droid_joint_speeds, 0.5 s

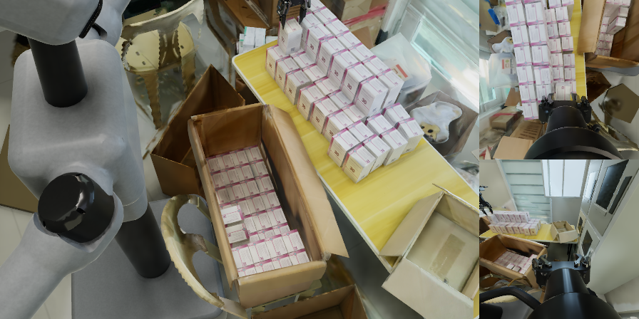R joints -131 51 109 122 49 -33 -53, 301 -445 280, 75 32 -58, 40 -92 2, 88. L joints 119 53 -49 -57 -55 5 67, 572 457 192, 0 0 -100, -98 -21 0, 58. Camera 190 -550 1131, 11 51 -86, 98 -21 0

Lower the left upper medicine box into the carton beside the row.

[0.00, 0.00, 0.00, 0.00, 0.00, 0.00, 0.00, 0.00, 0.03, 0.00, -0.01, 0.00, 0.00, 0.00, -0.03, 0.54]
